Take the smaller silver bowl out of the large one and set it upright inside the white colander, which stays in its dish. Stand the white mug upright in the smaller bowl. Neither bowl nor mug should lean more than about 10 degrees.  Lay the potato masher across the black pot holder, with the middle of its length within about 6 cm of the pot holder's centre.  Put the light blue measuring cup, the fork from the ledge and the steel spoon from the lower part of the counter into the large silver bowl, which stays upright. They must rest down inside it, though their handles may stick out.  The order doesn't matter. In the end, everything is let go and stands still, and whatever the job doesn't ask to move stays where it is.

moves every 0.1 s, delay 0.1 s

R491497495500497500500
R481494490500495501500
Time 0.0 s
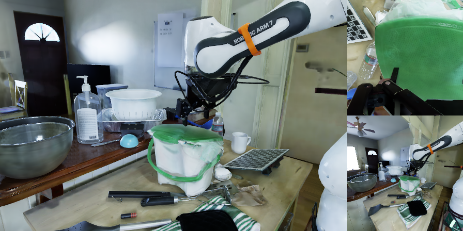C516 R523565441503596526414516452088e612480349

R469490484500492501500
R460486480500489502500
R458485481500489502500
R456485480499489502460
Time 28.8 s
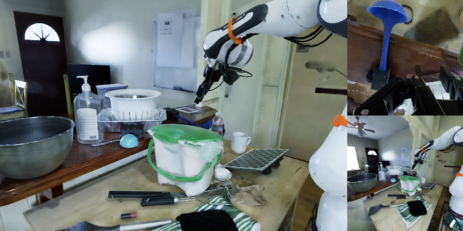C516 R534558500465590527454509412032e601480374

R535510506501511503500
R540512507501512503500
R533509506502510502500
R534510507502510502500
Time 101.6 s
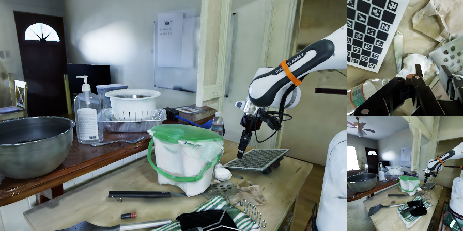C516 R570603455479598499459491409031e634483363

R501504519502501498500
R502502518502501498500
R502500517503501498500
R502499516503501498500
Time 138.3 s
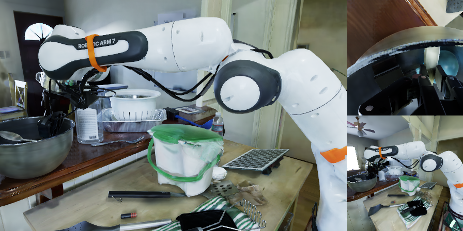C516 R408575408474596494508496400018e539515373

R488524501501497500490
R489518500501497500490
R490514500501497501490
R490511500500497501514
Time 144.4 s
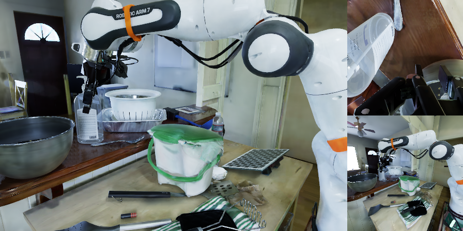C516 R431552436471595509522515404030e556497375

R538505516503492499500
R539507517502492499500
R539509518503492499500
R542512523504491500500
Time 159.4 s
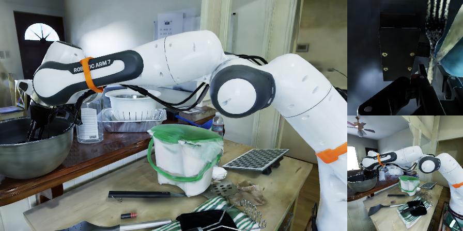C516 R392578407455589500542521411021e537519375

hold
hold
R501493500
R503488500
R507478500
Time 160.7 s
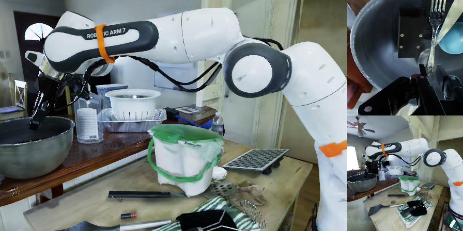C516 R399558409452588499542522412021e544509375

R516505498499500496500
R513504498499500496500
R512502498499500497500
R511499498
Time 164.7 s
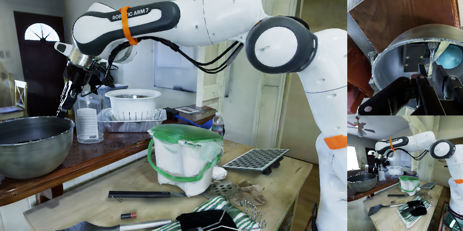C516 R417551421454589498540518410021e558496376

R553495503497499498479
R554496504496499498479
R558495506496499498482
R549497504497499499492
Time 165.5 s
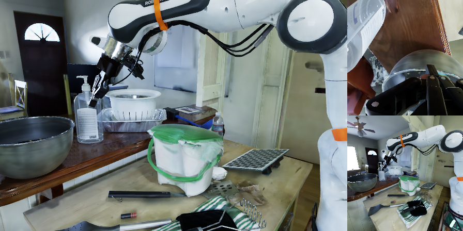C516 R438546431454589495539515409000e573487376

R551499503496499498500
R553499502496498498500
R557500505496498498500
R549501501496498498500
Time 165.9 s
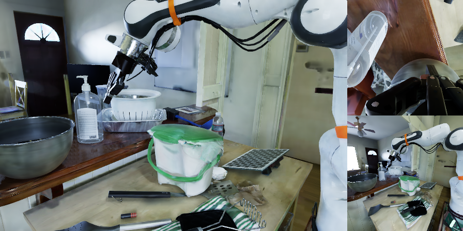C516 R449545436455589494539513409000e580484376

R550501502496499499500
R551502502496499499500
R556503504496498499500
R547503500496498499500
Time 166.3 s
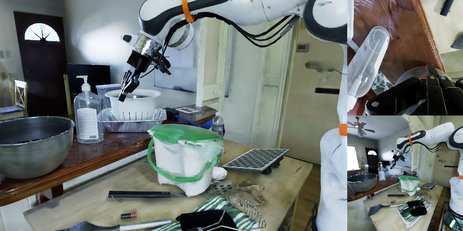C516 R460544441455589492539512408000e587482376

R549503500496498499500
R550503501496498499500
R554505503496498498500
R545505500496498499500
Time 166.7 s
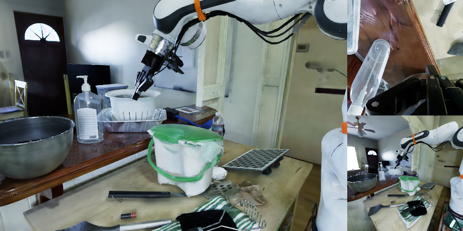C516 R471544446455589491538510408000e593481375

R547505500496499499500
R548506501495499499500
R552507503495498499500
R544506499496498499500
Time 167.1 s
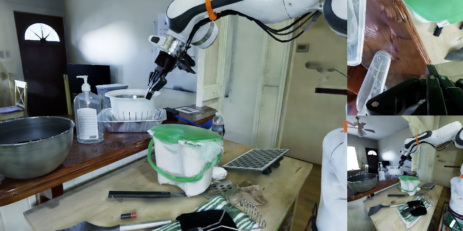C516 R482544451455589489538508408000e598480375

R545507500496498500500
R545508500496498500500
R550510502495498500500
R542509499496499499500
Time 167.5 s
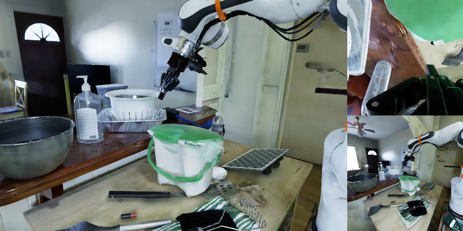C516 R493545456455589488538506408000e602480374

R543509499496499500500
R543510499496498500500
R548512501495498500500e517499491
R540510498496498500500e514499492
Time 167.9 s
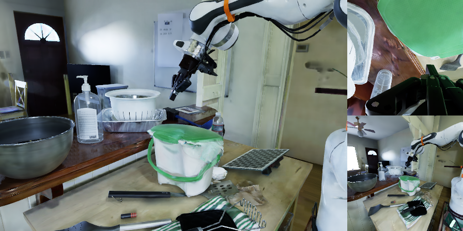C516 R504547461455588486537505407000e605479374

R541512499496499500500
R540513499496499499500
R544515500495498499500
R536513497496498500500
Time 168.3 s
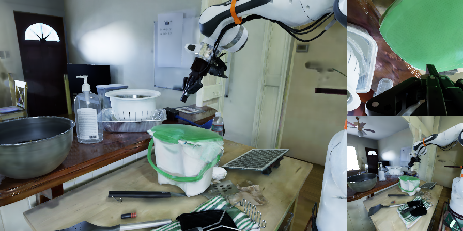C516 R514550466455588485537503407000e607479374

R537515499496498500500
R538518499496499500500
R542521501495499500500
R534518498495499500500
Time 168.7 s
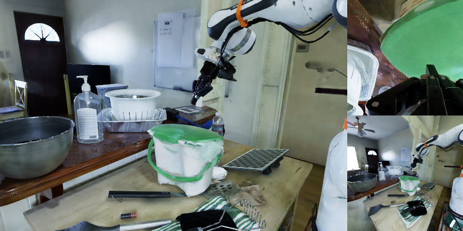C516 R525554470455588484536501407000e608479375

R534522499495499500500
R533525499495499500500
R535531501495499500500
R528526499495498500500
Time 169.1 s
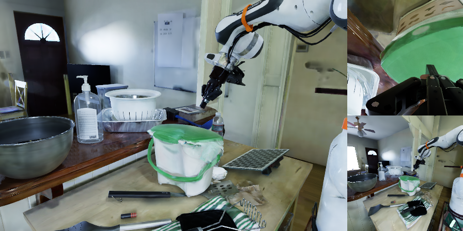C516 R534559474455588482535499407000e608480376

R527530498495498500500
R525534497495499500500
R527540498495499500500
R521533496496499500500
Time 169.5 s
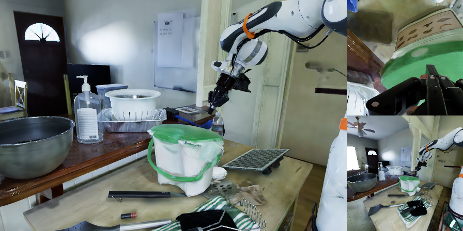C516 R542567477455587480535497407000e606480378

R518537495496499500500
R515540495497500500500
R514547495497500500500
R512539494
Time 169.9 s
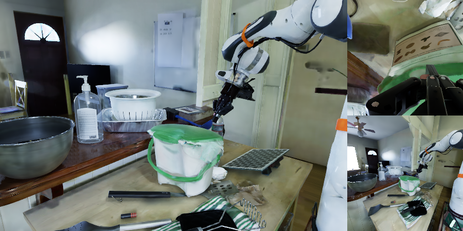C516 R547577478455587478535495407000e603481382

R508542493
R504544493
R502550492498500501500
R503541491
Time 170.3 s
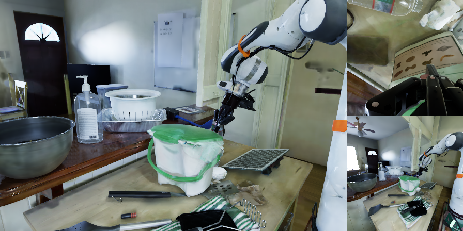C516 R548588479455586478535494407000e599482386

R500543490
R496541490498500500500
R493541489
R493533488
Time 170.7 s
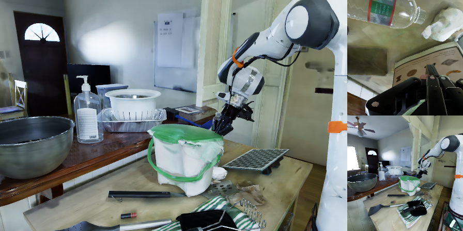C516 R548600479455586477534493406000e593484390

R492529488
R491524488
R490521488
R491519487
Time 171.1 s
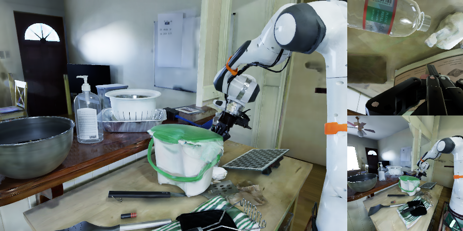C516 R545607478455586477534492406000e589486393

R494515487
R495513487
R495511487
R494511487
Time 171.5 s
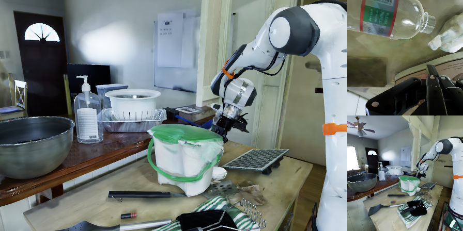C516 R543610478455586477534492406000e587488394

R494511487
R494512487
R496510487
R497507487
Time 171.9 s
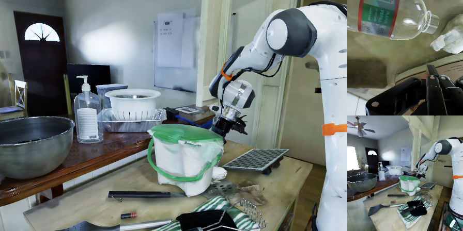C516 R542613478455586477534492406000e585488395

R499505488
R499503488
R499503488
R499503488
R499502489
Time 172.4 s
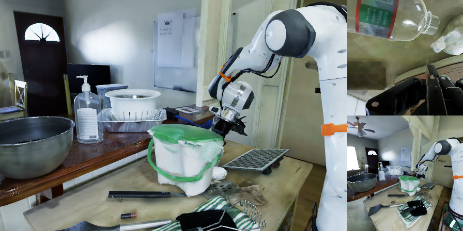C516 R542614477456586476535492407000e585488395

R499500491
R499498494
R499496497
R500495498
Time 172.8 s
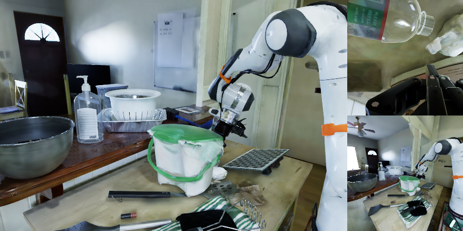C516 R541615475456586475535491407000e585488395

R500496499
hold
hold
R501502501
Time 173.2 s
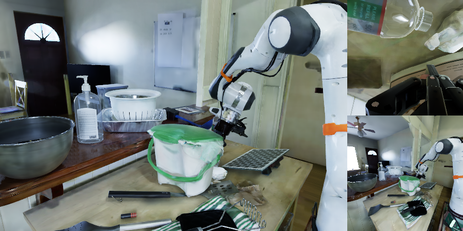C516 R541613475454586476535492407000e586488394

R501502501
R501502501
R501502501
R501502501
R501502501
R501502501
R501502501
R501502501
R501502501
R501501501
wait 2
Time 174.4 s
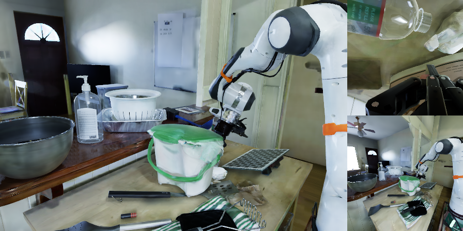C516 R541614474455586476535492407000e586488394

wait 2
R498502501
R497505501
R494509500
R491512499
R487516498
R484518497
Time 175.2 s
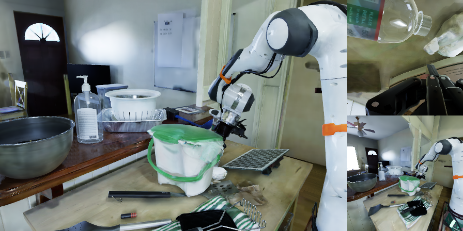C516 R541616474456586475535491407000e585488395

R484520497
R485520497
R486518497
R487516497
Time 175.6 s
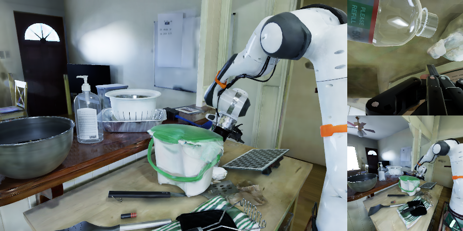C516 R538622472456586475535491407000e581490397

R490514497
R492512497
R496509497
R500506496
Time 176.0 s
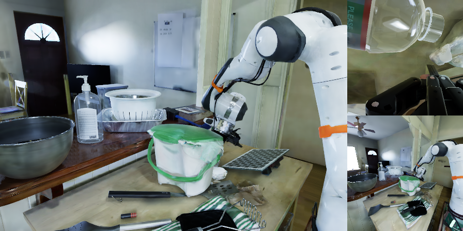C516 R536626472457587475535491407000e579492398

R503503495
R505501494
R506500494
R508499494
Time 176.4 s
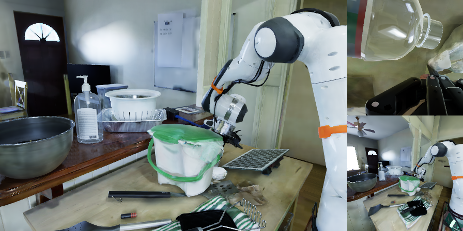C516 R537627471457587475535491407000e579492398

R508498494
R508497494
R507495494
R507494493
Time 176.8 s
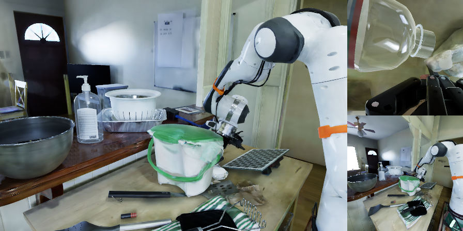C516 R540628471458587475535490407000e579492398

R506494493500501503500
R506493493500501503500
R506493493
R506493492
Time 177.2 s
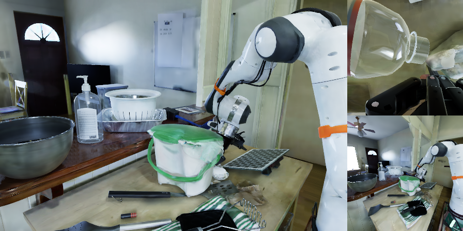C516 R541629470457587475535490407000e580492398

R506493492
R505493492
R504493493
R503493494
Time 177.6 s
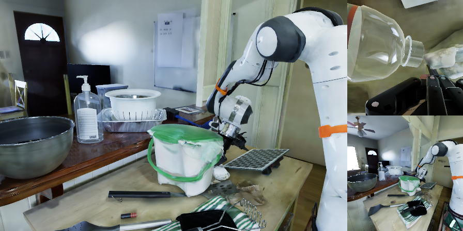C516 R543628469457587475535490407000e580491398

R502493494
R502493495
R501494495
R501495497
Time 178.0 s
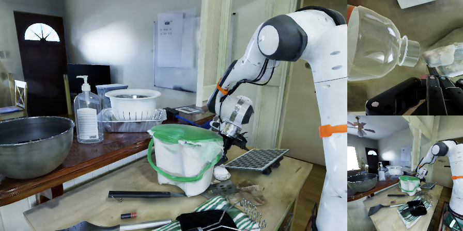C516 R543627469456586475535491407000e582490397

R500497498
hold
hold
R498502500
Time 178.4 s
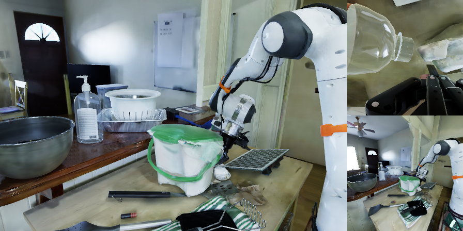C516 R544626468455586475535491407000e583489396

R498502501
R499502501
R500502502
R500502502
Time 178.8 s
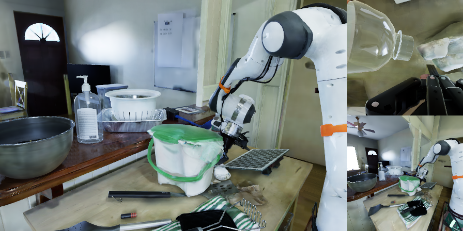C516 R543626468455586475535491407000e583489396

R500502502
R500502501
R500502501
R500502501
R500502501
R499501502
R499501502
R499500502
R499499502
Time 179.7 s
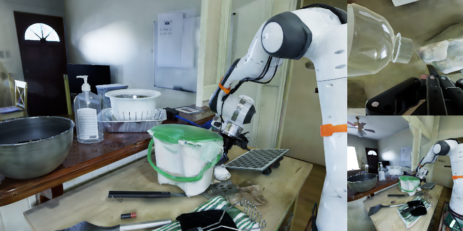C516 R543627468455586475535491407000e583490396

R499499502
R499499502
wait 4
R497499501
R494498502
R492493504
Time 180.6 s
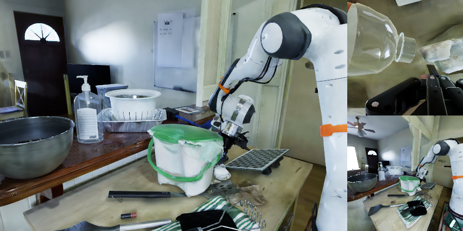C516 R543627469455586476535492407000e583490397

R491489506
R497479508
R503472508
R514460508
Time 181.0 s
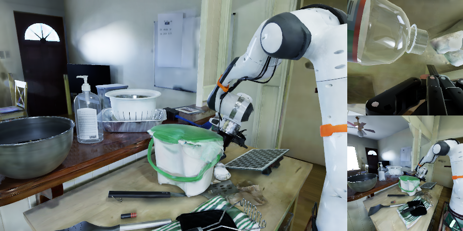C516 R541624472455586477534493406000e583489396

R524451507
R531443505
R534440503
R534441500
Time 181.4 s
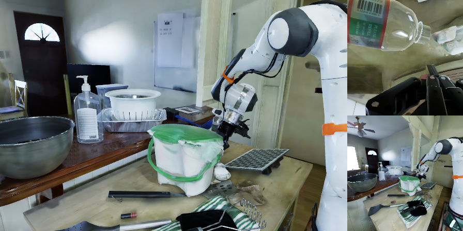C516 R547611477455586477534493406000e589487394

R533443498
R529452496497499500540
R525460494497499499540
R517474493497499499540
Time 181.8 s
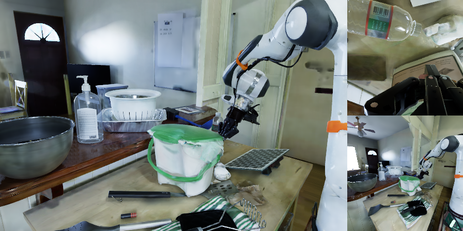C516 R556597479454586477534493406012e596484389

R510486491498499498540
R506493490498499498540
R505497490498498498540
R504497490498498498540
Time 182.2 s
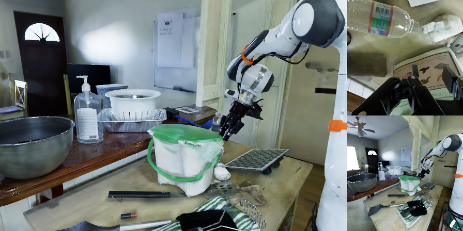C516 R557594480453586478534494406049e599483388

R504497490498499498531
R503497491498499498521
R502496493499500499512
R500497495
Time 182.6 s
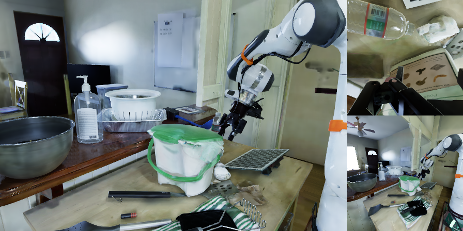C516 R558594478456586475535491407080e599483387

R500499497
R500501497
R501502498
R501502499
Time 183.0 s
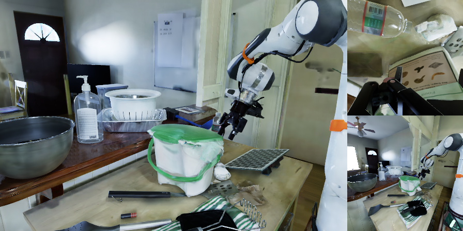C516 R558593477455586475534491407080e600482386

hold
hold
R500500502
R500500502
R500500502
R500500502
R500501502
R500501502
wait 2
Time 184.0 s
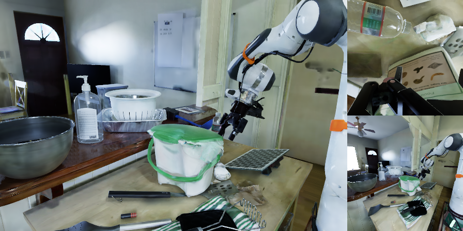C516 R558593477455586475534491406080e600482386

hold
hold
hold
hold
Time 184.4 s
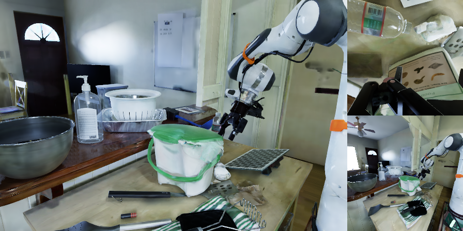C516 R558593477455586476534491406080e600482386

hold
hold
hold
hold
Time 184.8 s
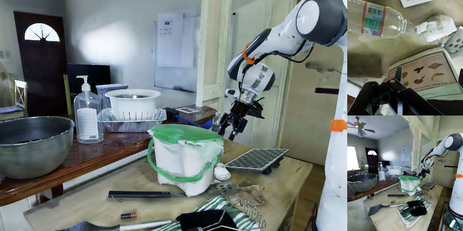C516 R558593477455586476534491406080e600482386

hold
hold
hold
hold
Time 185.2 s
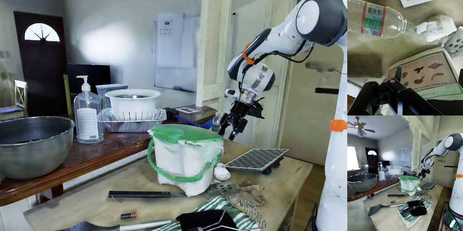C516 R558593477455586476534491406080e600482386

done
